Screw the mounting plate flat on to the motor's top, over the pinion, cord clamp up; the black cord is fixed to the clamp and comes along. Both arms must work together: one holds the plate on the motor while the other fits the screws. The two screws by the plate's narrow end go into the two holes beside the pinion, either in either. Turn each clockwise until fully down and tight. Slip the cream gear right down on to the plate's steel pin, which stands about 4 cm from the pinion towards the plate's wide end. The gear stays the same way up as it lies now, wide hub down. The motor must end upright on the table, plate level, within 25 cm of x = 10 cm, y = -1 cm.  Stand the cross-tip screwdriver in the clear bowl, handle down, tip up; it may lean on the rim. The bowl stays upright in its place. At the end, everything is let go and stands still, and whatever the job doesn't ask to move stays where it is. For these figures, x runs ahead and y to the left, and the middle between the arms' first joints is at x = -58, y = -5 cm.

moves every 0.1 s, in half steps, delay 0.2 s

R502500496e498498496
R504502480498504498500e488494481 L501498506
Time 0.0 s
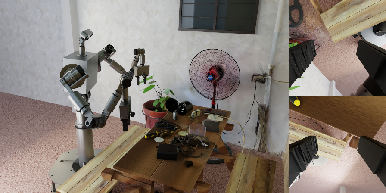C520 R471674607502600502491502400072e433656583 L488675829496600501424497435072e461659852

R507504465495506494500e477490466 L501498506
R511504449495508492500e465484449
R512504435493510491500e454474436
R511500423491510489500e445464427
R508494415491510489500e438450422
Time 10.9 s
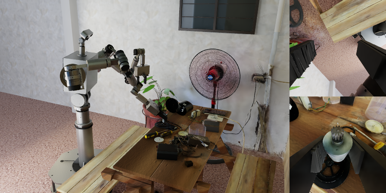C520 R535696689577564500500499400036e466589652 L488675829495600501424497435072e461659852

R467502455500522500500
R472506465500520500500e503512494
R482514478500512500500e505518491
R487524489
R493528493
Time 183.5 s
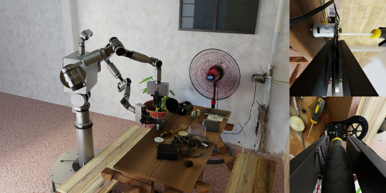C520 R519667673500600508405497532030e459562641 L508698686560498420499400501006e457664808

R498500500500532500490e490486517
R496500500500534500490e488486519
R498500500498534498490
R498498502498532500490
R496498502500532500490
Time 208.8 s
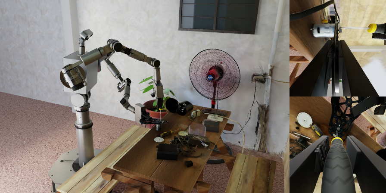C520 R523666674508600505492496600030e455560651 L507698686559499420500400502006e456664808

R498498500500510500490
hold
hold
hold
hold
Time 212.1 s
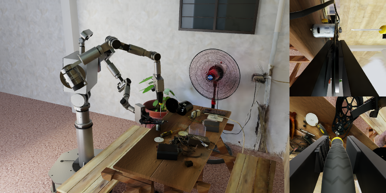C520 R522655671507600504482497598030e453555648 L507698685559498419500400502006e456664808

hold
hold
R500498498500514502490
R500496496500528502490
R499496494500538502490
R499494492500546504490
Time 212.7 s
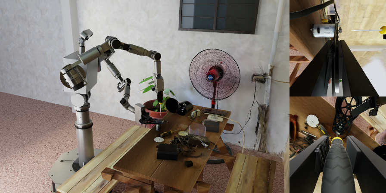C520 R522654670507600504490497599030e453555648 L507698685559498419500400502006e456664808

R499494492501546506490
R499494492499546506490
R501494492498546504490
R499494492500546504490
R497496490500546504490
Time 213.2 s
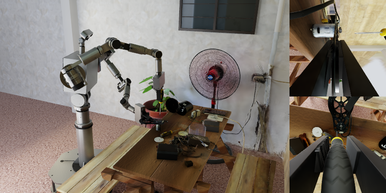C520 R523651668504600502538497593030e453556650 L507698685559498419500400502006e456664808

R497496486498546504490
R494498482500546504490
R494498480502546504490
R490498479509546505490
R492500475513544505490
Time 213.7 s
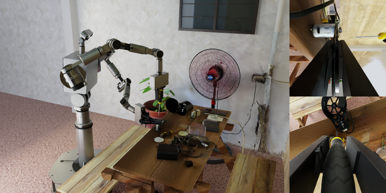C520 R521651665500600501575499567030e454556649 L507698685559498419500400502006e456664808

R489500469513544507490
R487500469515544505490
R485502465515544505490
R484502463515546505490
R484504463515546505490
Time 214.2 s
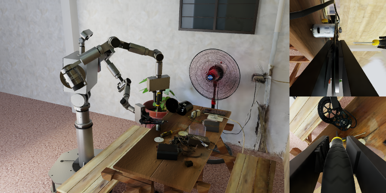C520 R518651657498599515596498529030e453551640 L507698685559498419500400502006e456664808

R482506462515544507490
R482510460518534504490
R480512460520526500490e489482445
R478516460524520498490e489488433
R478520460528512495490
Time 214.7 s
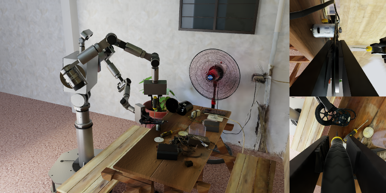C520 R514653648502595530600499494030e450547628 L507698685559498419500400502006e456664808

R478524458528512497490
R476526456528512497490
R486514475516506498490
R495504492
hold
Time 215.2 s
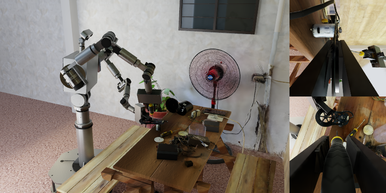C520 R508659636510585551598499482030e447546606 L507698685559498419500400502006e456664808

hold
R490512481514506497490
R480522464526510495490
R476528458528512497490
R476534462528512495490
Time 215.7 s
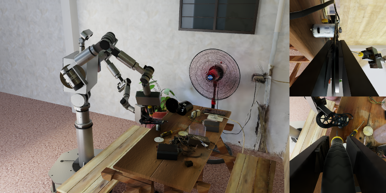C520 R507660634513581557598498480030e446549599 L507698685559498419500400502006e456664808

R479540466527512493490
R479544470527512493490
R479550474529512493490
R480554478527512491490
R478558478525512492490
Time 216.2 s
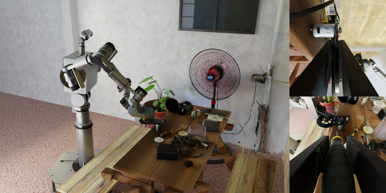C520 R501671626525560576595498470030e442567575 L507698685559498419500400502006e456664808

R478558478527512493490
R480560478525512493490
R478562478525512493490
R478560480524510496490
R483554486520508496490
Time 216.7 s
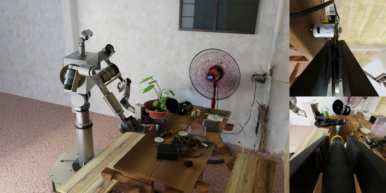C520 R497683621537538585592498461030e443589566 L507698685559498419500400502006e456664808

R487548491512504497490
R491544491504502498490
R493538495504500498490
R496536498506500499490
R498534500506500499490
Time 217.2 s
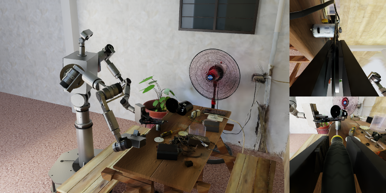C520 R494695618542525587590499456030e445610567 L507698685559498419500400502006e456664808

R498534500504500498490
R498532500504500498490
R498532498506500499490
R498524498
R496516500502500500490
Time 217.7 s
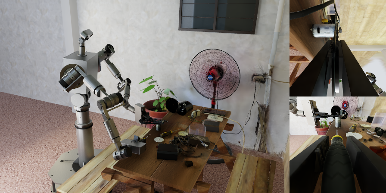C520 R494704617543518589590499457030e444623570 L507698685559498419500400502006e456664808

R498508502
hold
hold
hold
hold
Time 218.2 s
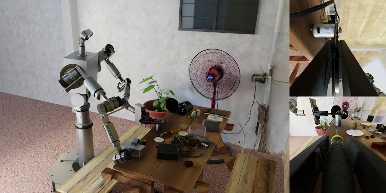C520 R494706618543517589590499457030e444628572 L507698685559498419500400502006e456664808

R500504500
R500506500
hold
R500502500
R500504500
R500504500
hold
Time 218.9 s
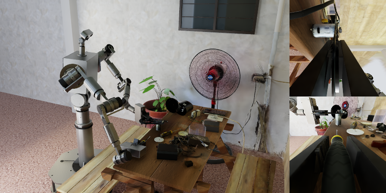C520 R494707618543518589590499457030e443629572 L507698685559498419500400502006e456664808

R500504500
R500506500
R500506500
hold
R498502500
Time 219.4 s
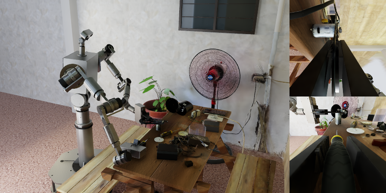C520 R494708618543517589590499457030e443631573 L507698685559498419500400502006e456664808

R500504500
R500506500
hold
R500500500
hold
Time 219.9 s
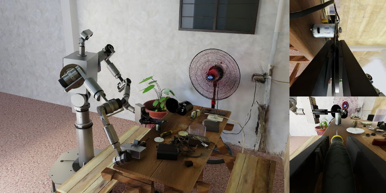C520 R494709618543517589590499457030e443632573 L507698685559498419500400502006e456664808

hold
hold
R500500500500500500515
R500500500500500500515
R500500500500500500507
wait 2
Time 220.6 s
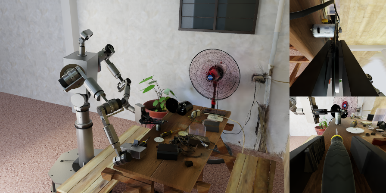C520 R494709618543517589590499457045e443631573 L507698685559498419500400502006e456664808

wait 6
R500490502498500502506
R500480504494500503506
R503462508488500503500
R507446509484500506500
R509448509483500508500
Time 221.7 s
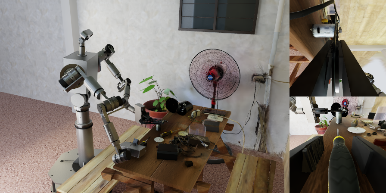C520 R493706619542523588590500456050e444622571 L507698685559498419500400502006e456664808

R507458509483500508500
R507474509477498510500
R507488509471498513500
R507490511469500513500
R507492511469500513500
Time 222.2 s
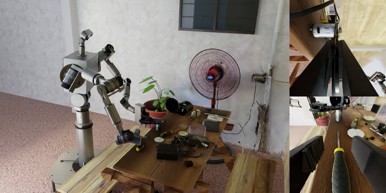C520 R494699621538546580590500457050e447596569 L507698685559498419500400502006e456664808

R507490513471498513500
R507490513469498513500
R507490513469498513500
R505494514469498513500
R505494514469498513500
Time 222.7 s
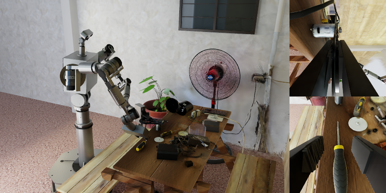C520 R495698622530573561590501456050e450576579 L507698685559498419500400502006e456664808

R505494512467498515500
R505494512467498515500
R505496512467498513500
R503498512467496513500
R503498510467498515500
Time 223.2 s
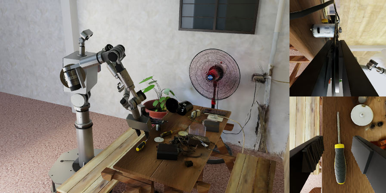C520 R496698625518590539590501456050e458563603 L507698685559498419500400502006e456664808

R503498510467498515500
R503498508467496515500
R503498508467498515500
R503498508467498513500
R505498508467496515500
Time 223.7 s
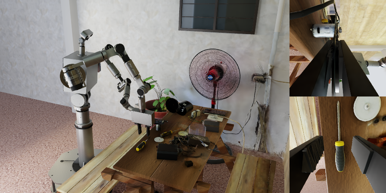C520 R497697628504599510590500455050e460563642 L507698685559498419500400502006e456664808

R505498508467498515500
R503506506471498513500
R503512506477498510500
R500524504488498505500
R500532500
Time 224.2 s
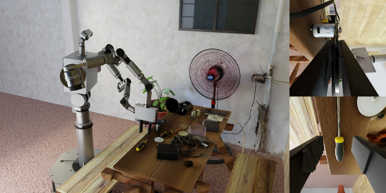C520 R498697630490597479590500456050e457575666 L507698685559498419500400502006e456664808

R498524500e512504483
R498514500e510496479
R500506502
hold
hold
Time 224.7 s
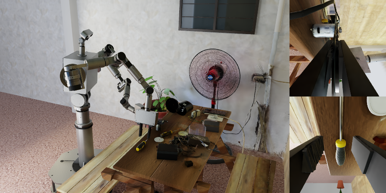C520 R497703629489597477590500457050e458580666 L507698685559498419500400502006e456664808

hold
hold
R500508502500500500472
R502514502500500500472
R504524502500498500492
R504534504
